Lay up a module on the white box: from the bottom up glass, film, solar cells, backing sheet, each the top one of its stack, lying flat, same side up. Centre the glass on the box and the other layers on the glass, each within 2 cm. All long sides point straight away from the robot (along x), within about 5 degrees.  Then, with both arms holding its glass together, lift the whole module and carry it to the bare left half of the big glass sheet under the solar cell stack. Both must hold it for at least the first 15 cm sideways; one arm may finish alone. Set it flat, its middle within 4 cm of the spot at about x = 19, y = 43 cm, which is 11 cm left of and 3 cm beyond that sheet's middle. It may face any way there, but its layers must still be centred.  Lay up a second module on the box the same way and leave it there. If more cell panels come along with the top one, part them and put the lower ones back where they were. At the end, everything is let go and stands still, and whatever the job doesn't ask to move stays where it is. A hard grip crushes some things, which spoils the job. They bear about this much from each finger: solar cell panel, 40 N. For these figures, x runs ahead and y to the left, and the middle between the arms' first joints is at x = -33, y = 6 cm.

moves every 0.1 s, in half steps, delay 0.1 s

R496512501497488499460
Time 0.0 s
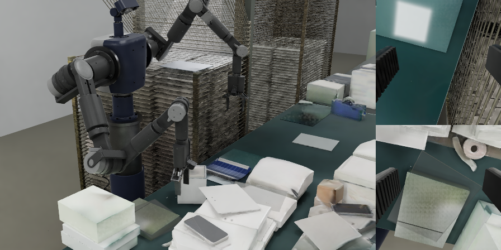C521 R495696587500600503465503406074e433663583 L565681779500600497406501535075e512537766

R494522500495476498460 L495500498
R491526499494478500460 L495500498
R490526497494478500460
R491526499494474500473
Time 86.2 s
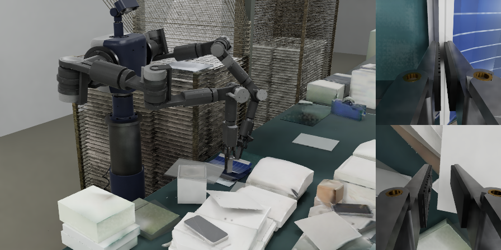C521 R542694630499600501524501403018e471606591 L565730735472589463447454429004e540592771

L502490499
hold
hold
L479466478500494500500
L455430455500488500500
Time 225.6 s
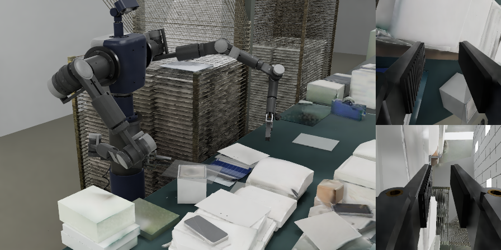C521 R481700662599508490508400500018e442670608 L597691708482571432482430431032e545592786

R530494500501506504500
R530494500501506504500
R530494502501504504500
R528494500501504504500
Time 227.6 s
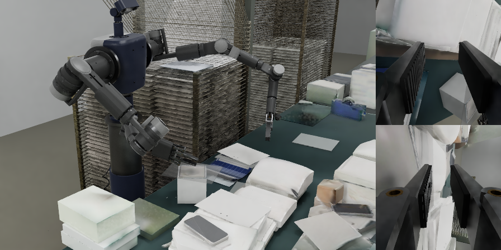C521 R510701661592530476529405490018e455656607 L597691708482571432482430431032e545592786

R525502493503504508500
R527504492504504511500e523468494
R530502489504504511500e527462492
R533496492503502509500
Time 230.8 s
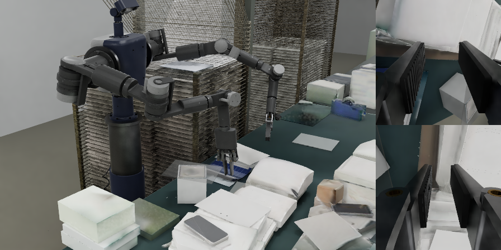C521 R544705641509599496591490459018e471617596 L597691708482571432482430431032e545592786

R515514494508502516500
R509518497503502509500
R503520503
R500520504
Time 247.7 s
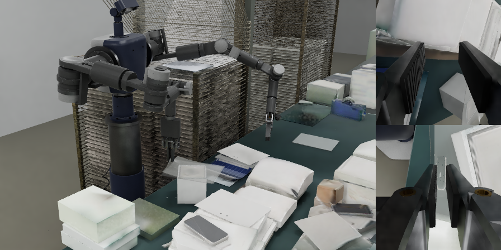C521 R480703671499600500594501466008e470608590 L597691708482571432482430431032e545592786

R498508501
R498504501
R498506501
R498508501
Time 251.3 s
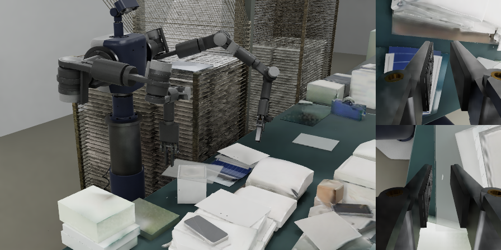C521 R479708672499600500594501466018e472602593 L587698718479579442471438427016e544582784

Re505484507 L483512517506506498500
L480512516505506496500
L487508511
R500494500 L487506511504504499500
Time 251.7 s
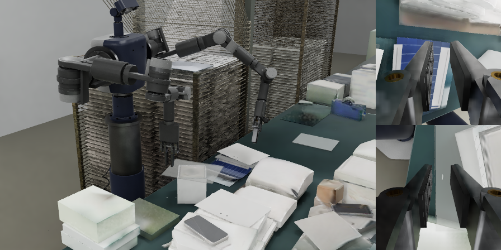C521 R479708672499600500594501466018e472600593 L583701721479581445467441426016e543579783

R500486500 L485510516506506498500
R502482499 L481512518505506496500
R502480499e502470506 L480512516505506496500
R502480499e502468506 L480510516506506498500e491488482
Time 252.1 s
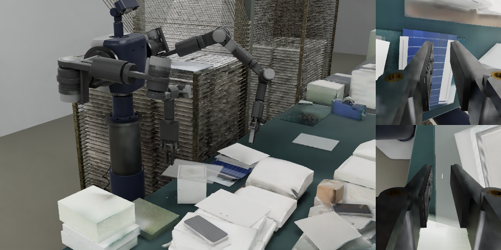C521 R479706672499600500594501465018e473599593 L580703725478583449462445426016e542577783

R505482496 L481510518506506498500e490490480
R502482499 L482512520505506496500
R500488500 L487508511
R507494489499502498500 L487508511502502499500
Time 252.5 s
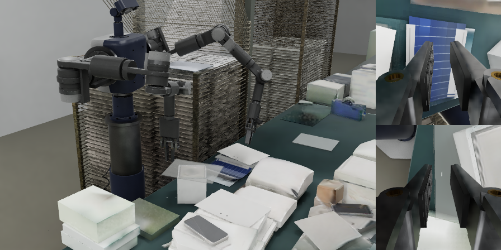C521 R479703671499600500594501465018e473595593 L576706728478585453458448426016e541575780

R513496478 L486516514504504499500
R516496475500504500500 L485518516504506499500
R516498475e493478486 L485518516504506499500
R514498475500504500500e491476488 L485518516504506499500e496504484
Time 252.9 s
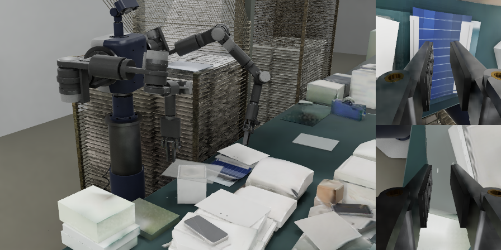C521 R481702669500600500594500465018e471593591 L574708731478586455455450426016e541574780

R517496472498506501500 L483520517504506499500e496506482
R516496475 L483520517506506498500
R511498483 L489512510
R511500483499504498500 L492512507501504502500
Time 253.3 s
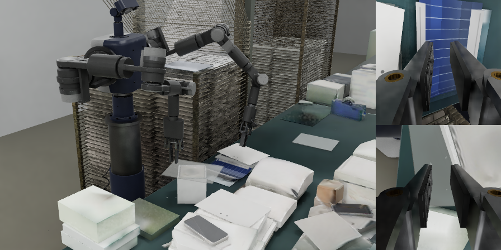C521 R484701664499600500593501462018e469591587 L570712734477588459451453426016e540575777

R514500480 L493520509501504502500
R514498475500504500500 L493526511503504501500
R516498475500506500500 L492524512503506501500
R516500475e488482485 L492524512503506501500
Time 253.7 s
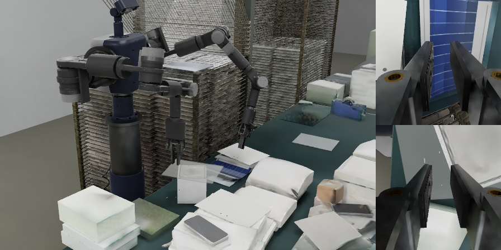C521 R486701660499600499592500460018e468590585 L569715736475588460450453427016e541578777

R516500475500504500500e488482485 L493524511
R517498472500506500500 L493524511501504502500
R515498477 L491522510501506502500e500524489
R514498475 L496520506e497520486
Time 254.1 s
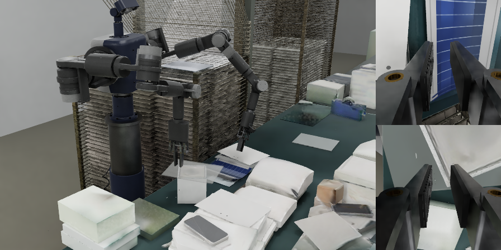C521 R490701654499600499590500457018e466588582 L568721739473589462447454429016e541582777

R514500475500504500500 L497518503
R516500475500506500500 L496516501
R516498475500506500500 L497514499
R516498475 L497516499
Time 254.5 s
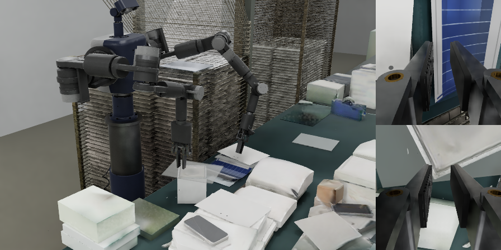C521 R493701650499600499589500455018e464588579 L567724739472589463447454429016e541585775

R516500475500504500500e490486491 L498516501
R516500475500506500500e490484491 L496516501
R515498477 L498514501503502501500
R515498477501504497500 L497512499
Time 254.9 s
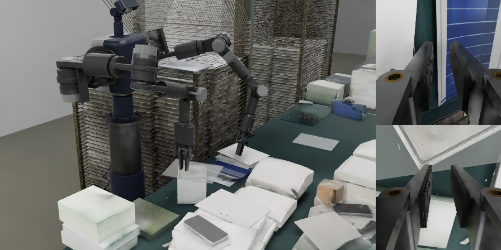C521 R496701644499600499588501452018e462587577 L567727739472589463446454429016e542588775

R516498475 L497514497
R516498473500504500500 L497514499
R516498475500506500500 L497514499
R517498477 L499514498
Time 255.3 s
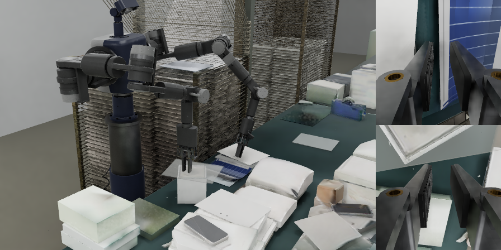C521 R499700640500600500587500450018e460587574 L566730739471589464446454429016e541591774

R517500477500504500500 L497514499
R516500475 L497514499
R515498477500504500500 L497514499
R516498479500506500500 L497508499
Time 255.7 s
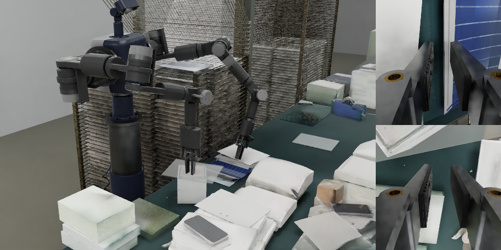C521 R502700634500600500585500448018e458587572 L566732739472589465446455429016e542593774

R515498477
R514498475500504500500
R516500475500506500500
R519500476
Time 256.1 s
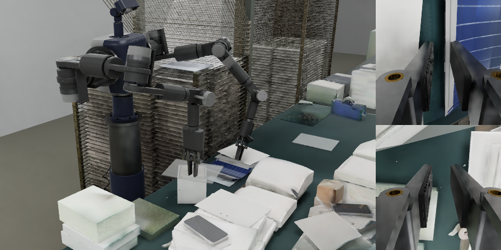C521 R505700630499600499584500446018e457587571 L566733739471589465446455429016e542594774

R517498477501504497500
R517498477501506497500
R515498477
R515498477500504500500
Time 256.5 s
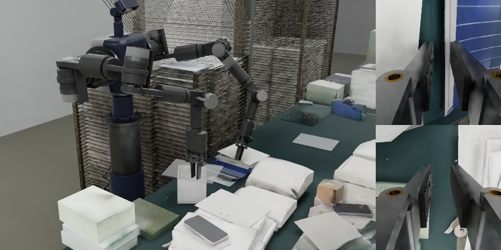C521 R508700624500600499582500443018e456587569 L566733739471589465446455429016e542594774

R515500477
R517500477500504500500
R517498477
R517498477500504500500
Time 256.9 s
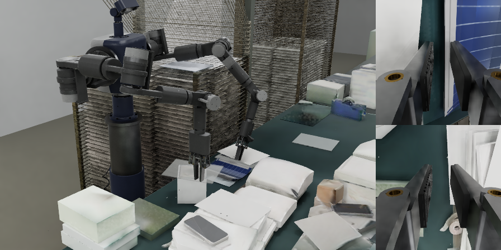C521 R511700620499600499581500441018e455588568 L566733739471589465446455429016e542594774

R517498477500506500500
R517498477
R516498479499504498500
R515500477499506498500
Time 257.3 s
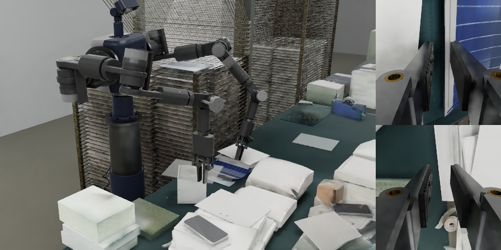C521 R514700615499600499580500439018e454588568 L566733739471589465446455429016e542594774

R517500477
R517500477502504499500
R516500479
R513502482500504500500
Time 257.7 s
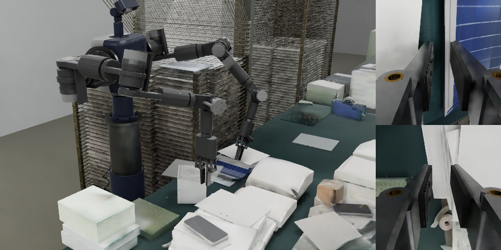C521 R517700610499600500578500437018e454589567 L566733739472589465446455429016e542594774

R513502484
R512500485
R510500486499504498500
R511500490
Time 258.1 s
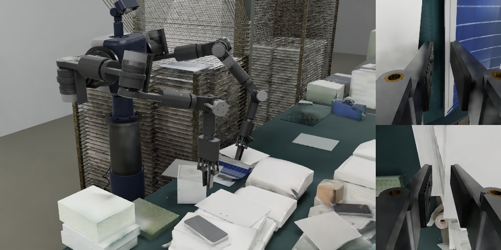C521 R519700606499600499576500435018e454590567 L566733739472589465446455429016e542594774

R508498493
R506504498
R504508500
R503510501
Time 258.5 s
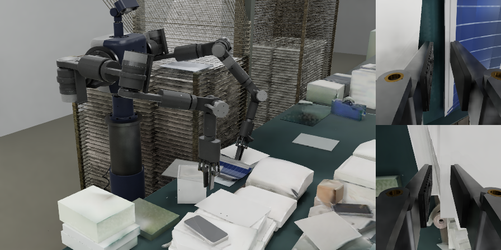C521 R520701605499600499575500434018e454590567 L566733739472589465446455429016e542594774

R502508499
R502508499
R503506501
R503506501
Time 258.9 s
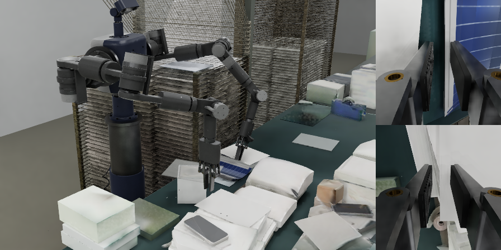C521 R520702605499600499575500434018e454591567 L566733739472589465446455429016e542594774

R503506501
R502504499
R502504499
R503504501
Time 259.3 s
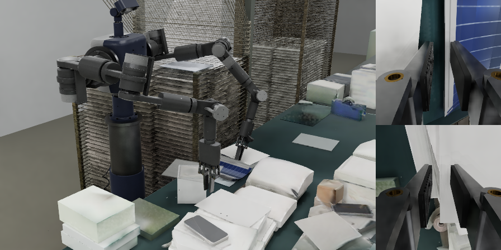C521 R520704605500600499575500434018e454592567 L566733739472589465446455429016e542594774

R503504501
R503504501
R502504499
R504504499
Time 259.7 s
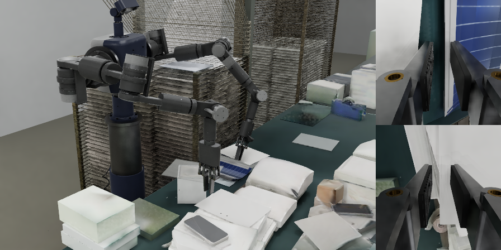C521 R520705605500600499575500434018e454593567 L566733739472589465446455429016e542594774

R503504501
R503504501
R503504501
hold
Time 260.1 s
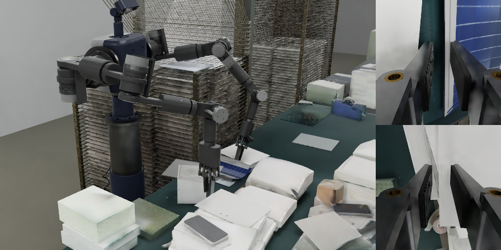C521 R520706605500600499575500434018e454593567 L566733739472589465446455429016e542594774

hold
hold
hold
hold
hold
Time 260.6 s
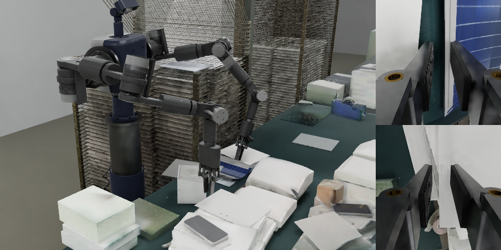C521 R520706605500600499575500434018e454593567 L566733739472589465446455429016e542594774

hold
L499504498
L499506496
L497508497498498501500
L497508497
L497506497
L497506497
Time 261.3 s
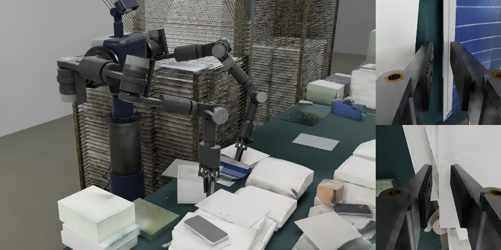C521 R520706605500600499575500434018e454593567 L565735738471589464446454429016e542595774

L497504499
L497502499
L497504497
L499504496
L497504499
